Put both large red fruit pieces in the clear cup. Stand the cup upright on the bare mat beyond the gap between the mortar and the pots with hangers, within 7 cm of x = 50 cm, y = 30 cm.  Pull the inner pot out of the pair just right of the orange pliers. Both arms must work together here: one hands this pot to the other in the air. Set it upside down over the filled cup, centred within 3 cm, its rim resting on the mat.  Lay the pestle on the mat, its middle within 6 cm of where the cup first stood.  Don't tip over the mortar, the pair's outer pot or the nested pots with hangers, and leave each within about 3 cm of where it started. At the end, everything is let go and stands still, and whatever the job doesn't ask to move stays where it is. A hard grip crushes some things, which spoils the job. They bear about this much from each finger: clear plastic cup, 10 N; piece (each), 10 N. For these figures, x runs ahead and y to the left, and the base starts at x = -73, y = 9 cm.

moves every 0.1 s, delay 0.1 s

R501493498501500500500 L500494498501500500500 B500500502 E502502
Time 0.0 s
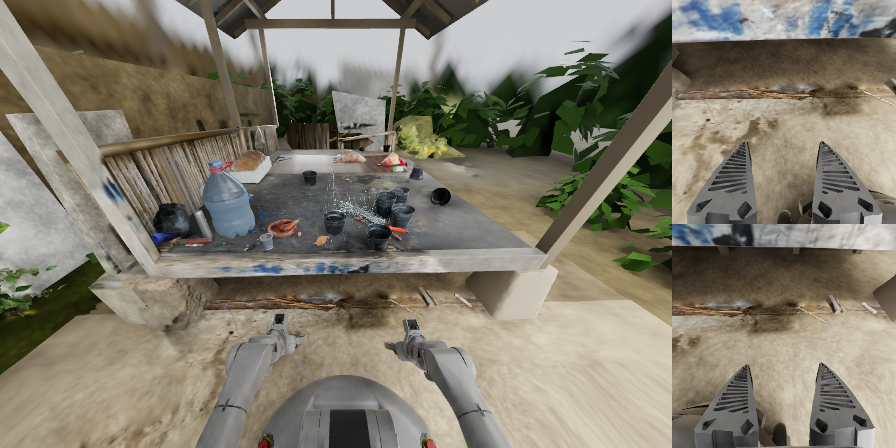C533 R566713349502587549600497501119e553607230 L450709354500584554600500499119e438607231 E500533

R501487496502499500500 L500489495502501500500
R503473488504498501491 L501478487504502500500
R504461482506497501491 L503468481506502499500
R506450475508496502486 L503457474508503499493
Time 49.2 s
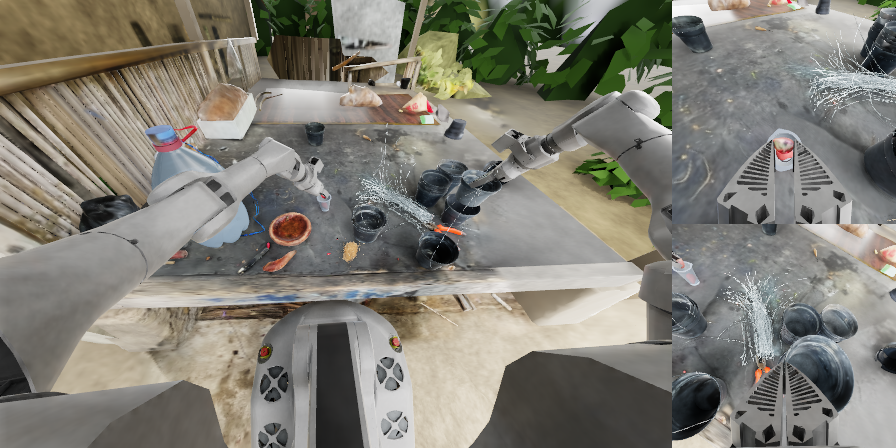C550 R639612400488589544578482559001e624552284 L493653425532580551585499448032e438551309 E495550

L500503499500501501509
L500502499500501501509
L500501499500501501506
hold
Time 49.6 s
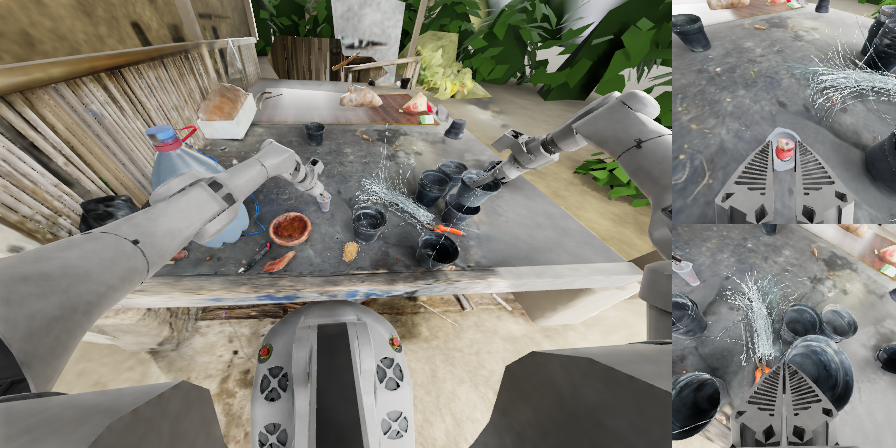C550 R639612400488589544578482559001e624552284 L493654424532580551585500447040e438551310 E495550

hold
hold
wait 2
R503500498500502502500 L499497500
R507501495500505503499 L499494499
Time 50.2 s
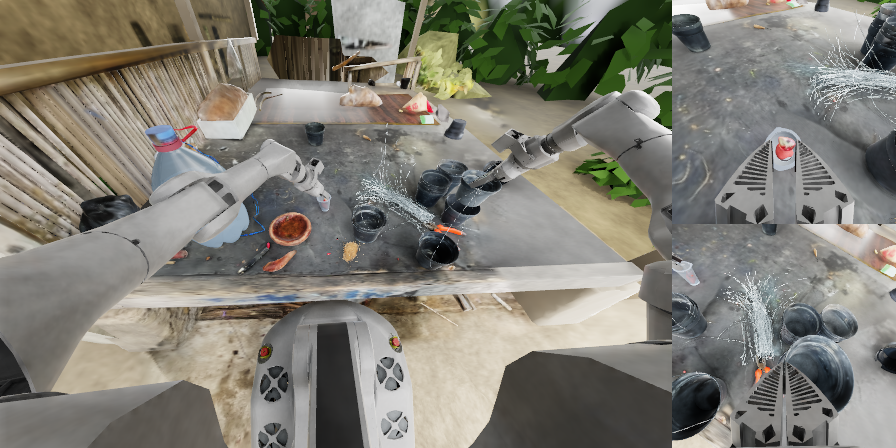C550 R639612400488589544579482559001e624552283 L493654424532580551585500447040e438551309 E495550

R517502488502511507499 L498486497
R526504482503515510499 L497480495
R536510472502519512500 L495478489499499498500
R541512468501522515499 L493478485498498496500
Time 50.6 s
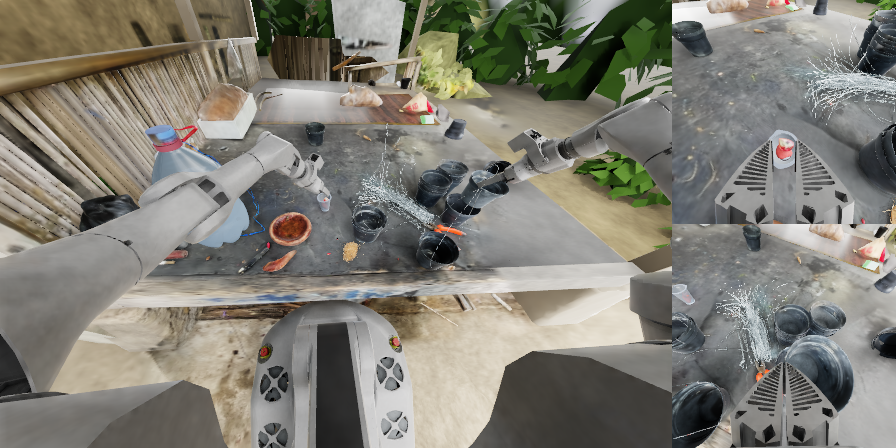C550 R646609397484585551589489545001e626552278 L493647423532580551584500446040e433552308 E495550

R544516464500523515499 L490482475497497492509
R543516465501523515499 L489485467497496489509
R542518464501523515499e499519482 L486492458495496487513
R540521462500523516499e495523487 L486495454494496486509
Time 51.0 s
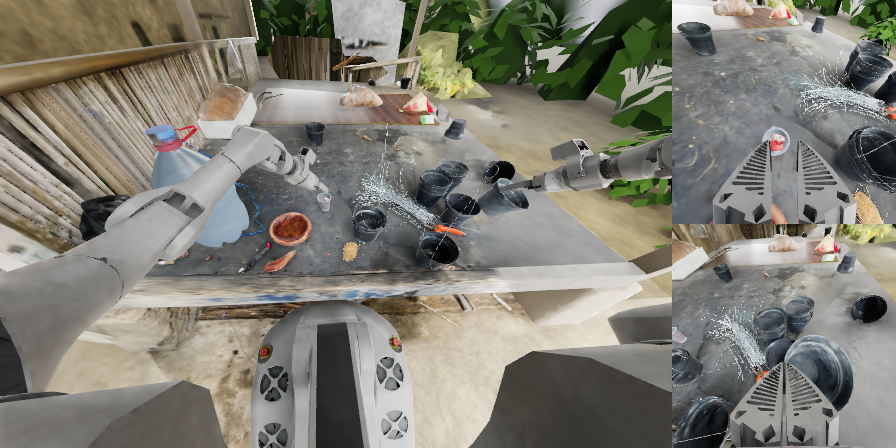C550 R663608387484577562599508515001e629553269 L491637414541576550586486450049e420558299 E495550

R528523461500521517500 L485495453494495486513
R524517462500519516499 L486496453494495486509
R512515459498514515500 L488497452494496486513
R504512458498512515499 L488497452494496486509e471513453
